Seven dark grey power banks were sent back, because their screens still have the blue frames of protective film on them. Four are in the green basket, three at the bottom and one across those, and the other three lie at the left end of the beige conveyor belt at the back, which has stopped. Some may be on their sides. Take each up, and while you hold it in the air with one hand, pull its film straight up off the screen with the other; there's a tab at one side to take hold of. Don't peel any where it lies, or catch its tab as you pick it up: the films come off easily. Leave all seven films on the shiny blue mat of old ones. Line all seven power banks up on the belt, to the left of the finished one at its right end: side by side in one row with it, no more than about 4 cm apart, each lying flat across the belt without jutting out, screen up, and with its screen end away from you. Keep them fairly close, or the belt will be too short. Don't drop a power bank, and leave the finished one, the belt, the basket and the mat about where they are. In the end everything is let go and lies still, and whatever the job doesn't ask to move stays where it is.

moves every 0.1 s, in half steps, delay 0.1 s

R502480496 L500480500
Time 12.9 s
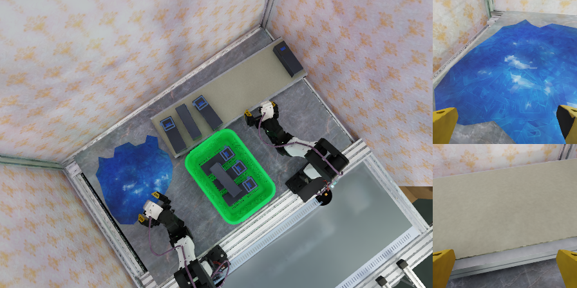C583 R552842333460542581591506542093 L427841224422545544553511584093

R504460492 L500460500
R499418484499498498500 L500414500500500500495
R489382481496498498500 L496372505504500502495
R462402483487494492500 L497364514504502499494
R440444480479492483500 L502388511502504492500
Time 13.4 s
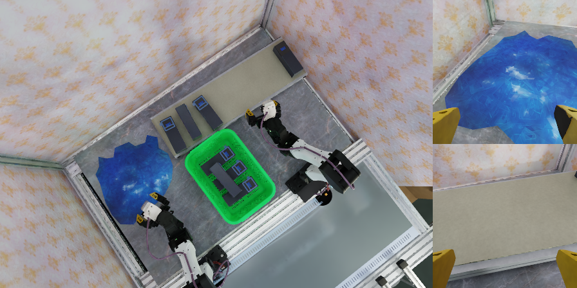C583 R549825332457539581589507544093 L426824225421541546553509584088

R435500479466492472500 L510422508494506485500
R463528481470498474500 L511460502493506483500
R460526484470498474485 L515468514500508478500
R449516486472496476485 L517470525506512474500
R430502490473494477491 L514460534513514472500
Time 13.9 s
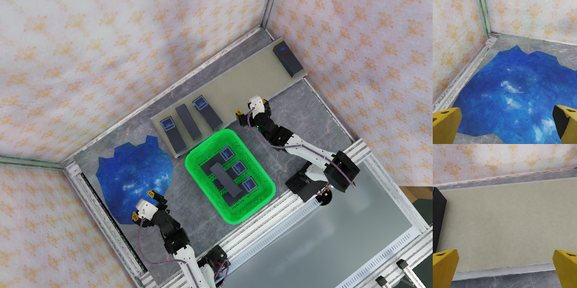C583 R538824329457556571587504549083 L428815228426547548557507582086

R423498487474492479500 L514462541517514469495
R424504481470492477500 L515478543515516465495
R429510478469490475500 L516492545514516464500
R427512475466490475500 L516496545514518464500
R428514472466490475500 L517492546517518464500
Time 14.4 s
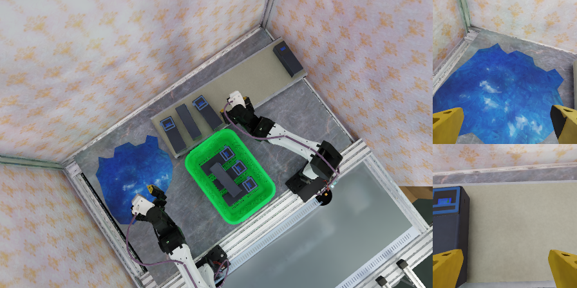C583 R521822329460570559584501555078 L430810235439555558563490577082

R429514471466488475500 L517488546516516467500
R431524470469490475500 L518486551518518466494
R433530468469490475500 L517484554519518463494
R443534469473492477500 L514484549518516466500
R458536470479496483500 L517482554520518462500
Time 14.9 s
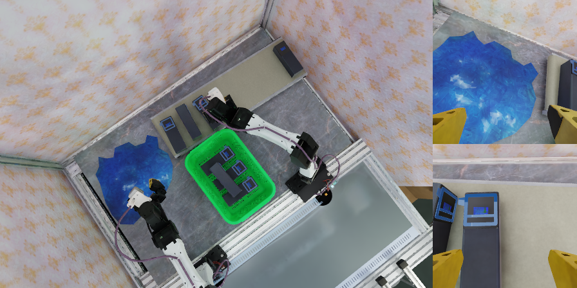C583 R503822328464582545580502561078 L432810244457560567567471569076

R475536471485498486500 L520482559522522458500
R491526477489500488500 L523480566525524454495
R494516485493502493500 L526478570526526453495
R498508487494502495500 L528478570525526452495
R498506489495502496500 L528476570527528450500
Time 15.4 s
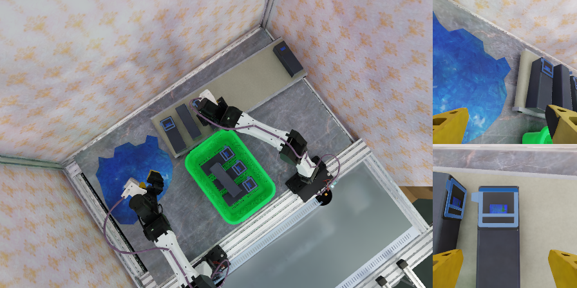C583 R498826326468587539578501562078 L435810255480559578564447556071

R496506491 L527474569527528450500
R496508491 L526472567527528450500
R499508491 L526468570528528452494
R500508493 L522462572531528453494
R501502497 L522458572532528454494
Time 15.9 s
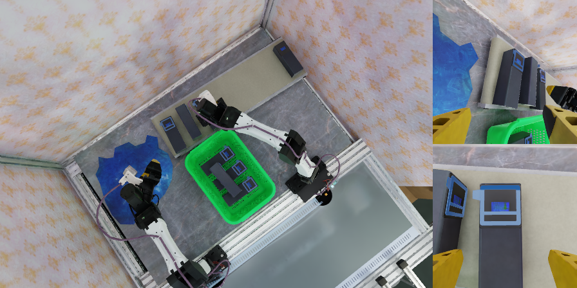C583 R498826325470588537579501561078 L440810268508552585550424541066

L522456572535528455500
L521454570535528455500
L522454572535528455500
L523454569532528459495
L522454560530526463495
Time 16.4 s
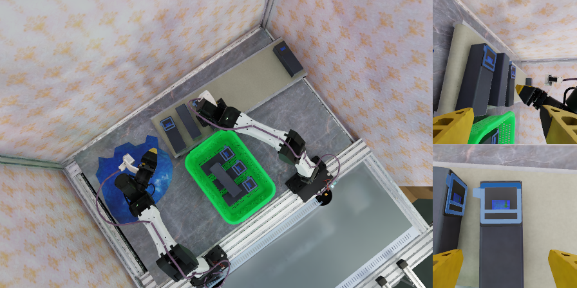C583 R498826324470588537579501561078 L442809280531533589529407525061

L525454551527526469500
L526456545525524476500
L523458538523522480500
L520464533519518485500
L518470526517516486500
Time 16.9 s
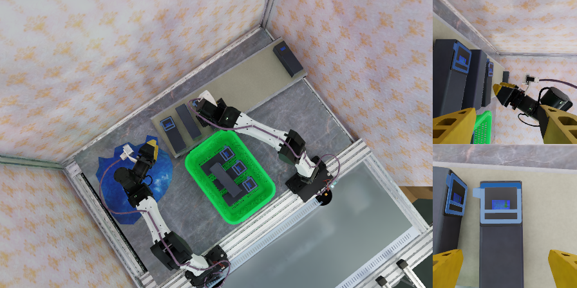C583 R498826324470588537579501561078 L444806288543516589511401512057

L517474525515514490500
L516476523515514490495
L514478524515514490495
L513480520513512494500
L512482514511510498500
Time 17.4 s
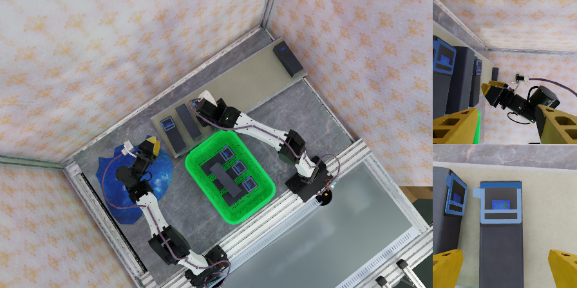C583 R498826324470588537579501561078 L445804292548506587502400506053

L511482509508508502500
L508484509507508503500
L508488509507508503500
L507490507507508503500
L508496504504506502500
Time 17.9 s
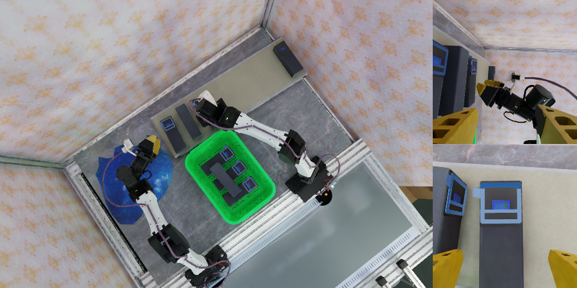C583 R498826324470588537579501561078 L445802293550504587502400504053

L505500504
hold
hold
hold
hold
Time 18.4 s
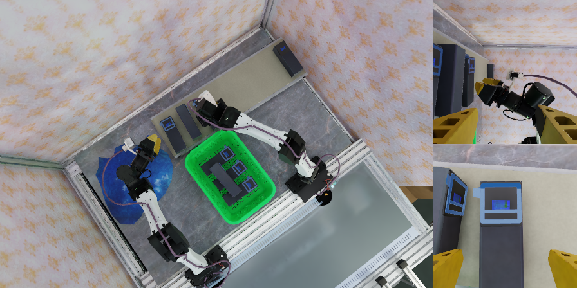C583 R498826324470588537579501561078 L446802293552503585503400502053

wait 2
R497514499
R495526496
R492540496
R494552495
R496550493
R495544496499500498494
R494536499500500500494
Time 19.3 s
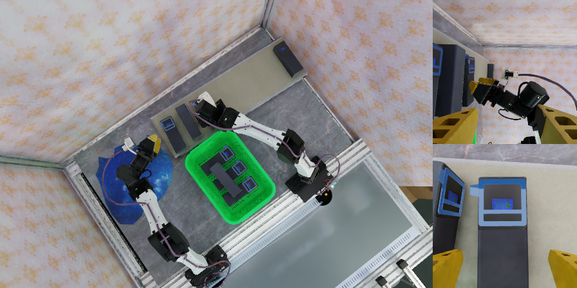C583 R497831324470588537579501561077 L446802293552503585503400502053

R496536498
R499538498
R499540498499500498493
R499538498499500498493
R502536499
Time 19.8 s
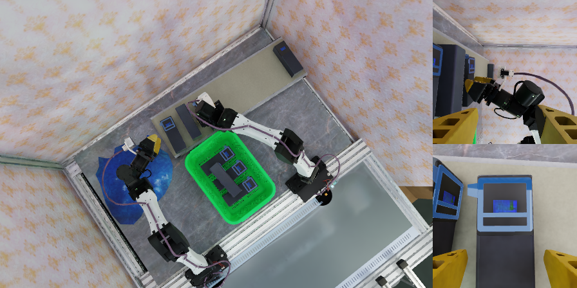C583 R496834325469587537579502561068 L446802293552503585503400502053

R503530498
R503526498
R503522498
R505522497
R507522496
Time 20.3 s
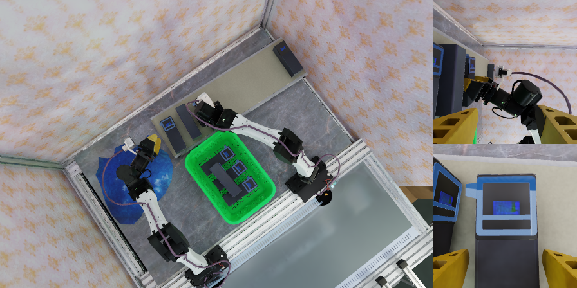C583 R495836325469587538579502561066 L446802293552503585503400502053

R507522496
R507518496
R502510499
hold
hold
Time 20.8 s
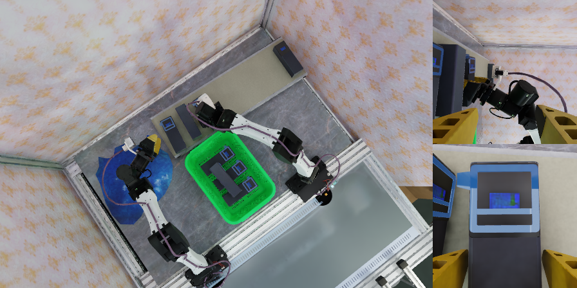C583 R496839325470588537579501561066 L446802293552503585503400502053

hold
hold
R502500499500500500460 L510500508
R502500499500500500460 L523500516
R499484503502500499460 L534498525
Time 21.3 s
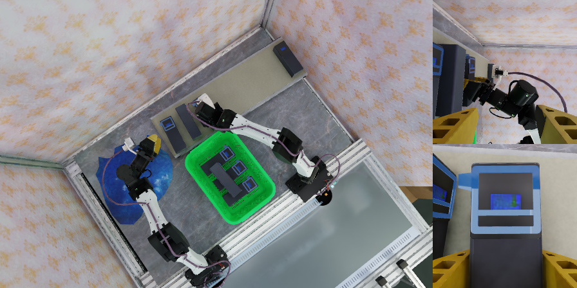C583 R496839325469588537579502562055 L447802293552503585503400502053

R498468504500500500460 L540498531
R494438509500500500460 L537498530500500500500
R492408513 L530498530
R493410512 L516500520
R493386512504498507490 L515500519
